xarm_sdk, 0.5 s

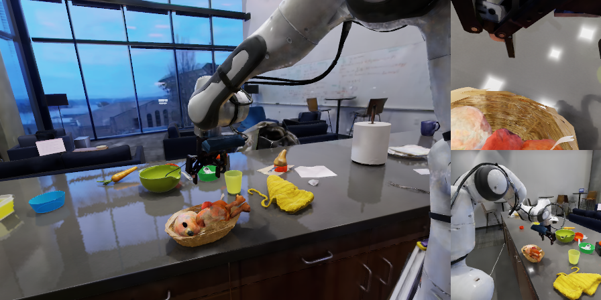R 622 89 129, 14 1 -99, -11 -99 -3, 88. Camera 37 500 424, 73 -63 -26, -66 -75 -6
arm.set_servo_cartesian([622.1, 88.7, 129.3, -178.4, -7.9, -6.4])
arm.set_gripper_position(847)

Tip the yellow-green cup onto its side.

arm.set_servo_cartesian([631.4, 49.4, 129.2, -181.2, -15.6, -30.9])
